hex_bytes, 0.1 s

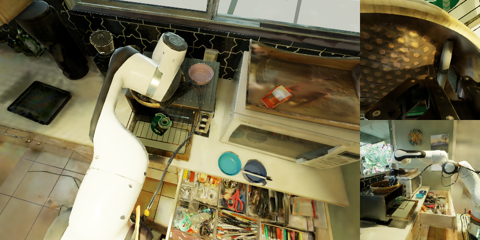R -135 603 429, -35 93 14, -69 -15 -70, 25. Camera 882, 0 89 46, 100 0 0

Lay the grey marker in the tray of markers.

8008008008108047F9FE8
